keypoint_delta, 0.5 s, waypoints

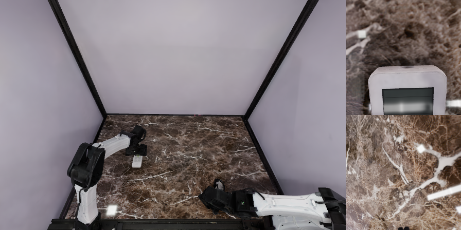R 158 792 212, -45 81 38, 62 59 -52, 0. L -199 855 476, 2 98 20, 100 -2 0, 79. Camera 874, 2 72 69, 100 -3 0

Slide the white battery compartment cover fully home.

R500501499502500501502500501 L495430470504500499496500501
